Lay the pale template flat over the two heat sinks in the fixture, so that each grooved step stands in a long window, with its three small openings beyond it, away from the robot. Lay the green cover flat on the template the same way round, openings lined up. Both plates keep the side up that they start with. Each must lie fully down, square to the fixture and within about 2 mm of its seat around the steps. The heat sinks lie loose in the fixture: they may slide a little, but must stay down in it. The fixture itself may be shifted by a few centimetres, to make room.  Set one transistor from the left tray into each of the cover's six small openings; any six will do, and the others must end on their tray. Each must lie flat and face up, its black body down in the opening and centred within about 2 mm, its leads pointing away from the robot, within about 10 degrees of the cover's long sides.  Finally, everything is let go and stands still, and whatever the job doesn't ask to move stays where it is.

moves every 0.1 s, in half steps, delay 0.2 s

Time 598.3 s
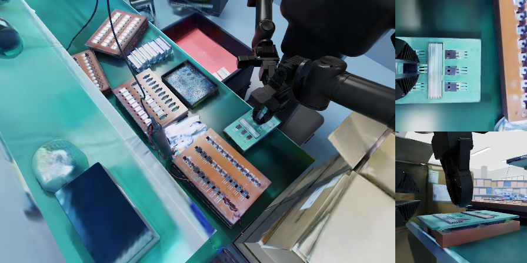C563 R575668374500500400500600500009e582639516 L559673351483598487439500580015e630588304

L504506505
L503510507
L501508505
L501510505
L500510504
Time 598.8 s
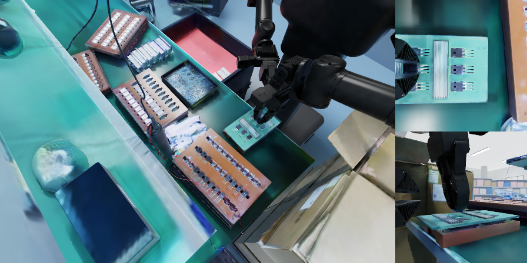C563 R575668374500500400500600500009e582639516 L560675352483598487440500580015e629586304

L501508503e491488504
Le493484503
hold
hold
hold
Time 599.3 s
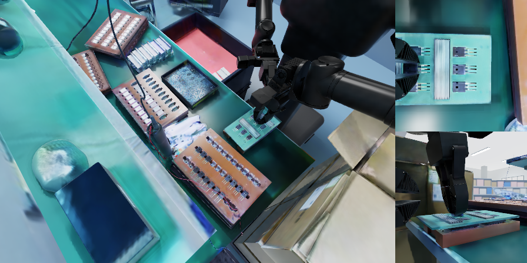C563 R575668374500500400500600500009e582639516 L560677353483598487440500580015e628585305

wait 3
L499500502
L501500503
hold
L502502501
L500504500
L500506500
L500506500
L499506497e496490502
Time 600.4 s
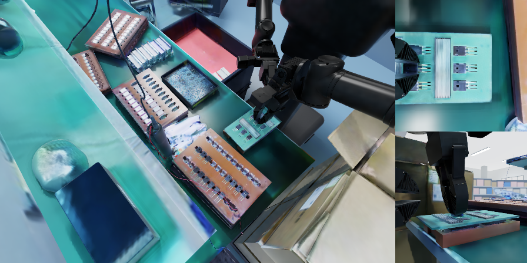C563 R575668374500500400500600500009e582639516 L560677353483598487440500580015e627585305

L498504499e496490502
hold
hold
hold
hold
